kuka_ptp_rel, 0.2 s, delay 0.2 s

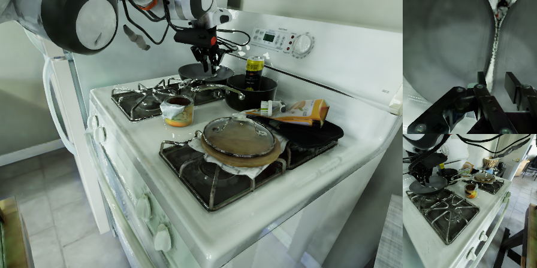R joints 12 55 18 -50 -18 121 8, 801 314 82, 28 9 -96, -33 94 0, 31. Camera 230 -361 348, 53 66 -53, 79 -61 4

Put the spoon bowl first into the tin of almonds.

PTP_REL {A1 0.20, A2 0.49, A3 -0.24, A4 0.07, A5 -0.30, A6 0.87, A7 0.15}
GRIP(31.0)
